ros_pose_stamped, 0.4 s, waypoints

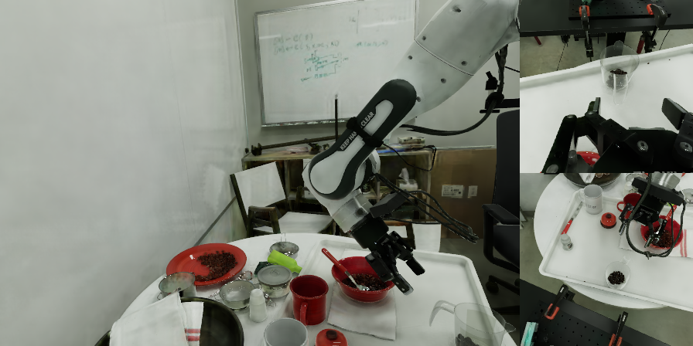R 437 -64 124, -73 12 -68, 13 99 3, 83. Camera 383 560 520, 55 -80 -24, -83 -55 -7
pose: {position: {x: 0.4371, y: -0.0635, z: 0.1242}, orientation: {x: -0.056, y: -0.914, z: -0.040, w: 0.399}}
gripper: {position: 0.0828}

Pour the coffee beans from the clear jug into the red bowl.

pose: {position: {x: 0.4388, y: -0.0695, z: 0.1218}, orientation: {x: -0.061, y: -0.904, z: -0.029, w: 0.422}}
